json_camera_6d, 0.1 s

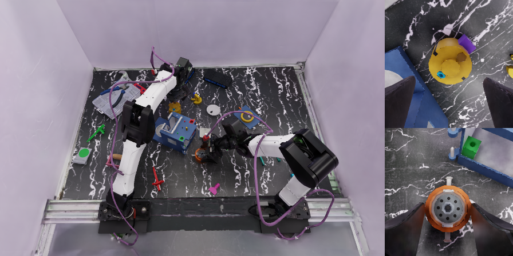R 43 105 991, -86 24 45, 2 -87 50, 59. L -84 -116 1087, -25 20 95, 76 -56 32, 86. Camera 962, -1 -50 -87
{"right": {"position": [0.043, 0.105, 0.991], "rotation": [-0.513, -0.437, -0.739, 0.017, -0.866, 0.500], "gripper": 0.059}, "left": {"position": [-0.084, -0.116, 1.087], "rotation": [-0.598, -0.801, 0.016, 0.763, -0.563, 0.318], "gripper": 0.086}}

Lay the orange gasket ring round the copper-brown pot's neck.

{"right": {"position": [0.044, 0.105, 0.992], "rotation": [-0.514, -0.437, -0.738, 0.020, -0.866, 0.499], "gripper": 0.086}, "left": {"position": [-0.085, -0.116, 1.087], "rotation": [-0.598, -0.802, 0.016, 0.763, -0.562, 0.319], "gripper": 0.086}}
